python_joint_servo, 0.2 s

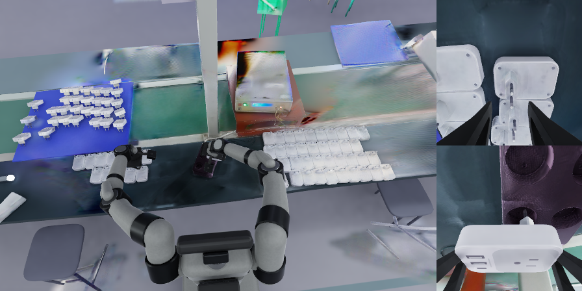R joints -67 11 -81 -62 -43 -13 -56, 554 -22 92, 34 -11 -94, 33 95 1, 82. L joints -51 39 -47 -52 -21 -2 -70, 532 378 75, 0 1 -100, -100 0 0, 37. Camera -138 -11 1255, 54 -2 -84, -7 -100 -2
right.servo_j([-1.176, 0.193, -1.410, -1.073, -0.748, -0.223, -0.977])
right.gripper.move(0.082)
left.servo_j([-0.887, 0.684, -0.819, -0.904, -0.373, -0.038, -1.226])
left.gripper.move(0.037)

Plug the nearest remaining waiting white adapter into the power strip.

right.servo_j([-1.165, 0.194, -1.420, -1.075, -0.758, -0.199, -0.971])
right.gripper.move(0.041)
left.servo_j([-0.878, 0.681, -0.819, -0.902, -0.378, -0.040, -1.215])
left.gripper.move(0.038)
